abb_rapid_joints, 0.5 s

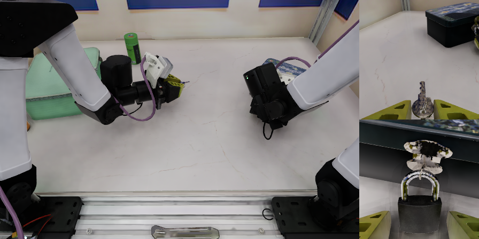R joints 24 91 22 16 38 39, 310 -281 18, 68 -37 -63, -46 -89 2, 44. L joints -32 118 36 71 29 10, 346 -6 83, 47 -86 -18, -88 -47 -7, 16. Camera -150 -21 477, 67 2 -74, 1 -100 -3
T_ROB_R: MoveAbsJ [24.3,91.2,22.0,16.3,38.3,38.6], vmax, fine, tool0;
T_ROB_R: g_MoveTo 44.2;
T_ROB_L: MoveAbsJ [-31.7,118.0,36.3,71.1,29.0,9.8], vmax, fine, tool0;
T_ROB_L: g_MoveTo 15.6;

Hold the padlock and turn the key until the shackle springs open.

T_ROB_R: MoveAbsJ [23.8,90.6,22.7,14.9,37.6,39.1], vmax, fine, tool0;
T_ROB_R: g_MoveTo 0.0;
T_ROB_L: g_MoveTo 0.0;
